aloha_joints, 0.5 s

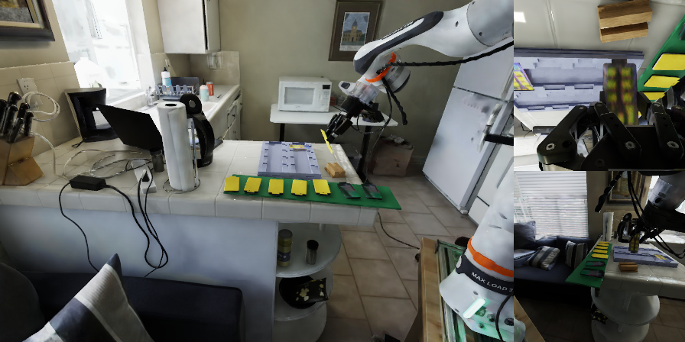R joints -15 -2 -20 -124 40 121 -90, 518 -215 138, 39 41 -83, -58 80 12, 48. Camera 225 698 460, 50 -74 -45, -83 -56 1
[-0.263, -0.041, -0.341, -2.165, 0.692, 2.115, -1.575, 0.54]

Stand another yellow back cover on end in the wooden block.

[-0.356, -0.006, -0.492, -2.272, 1.096, 1.857, -2.056, 0.09]
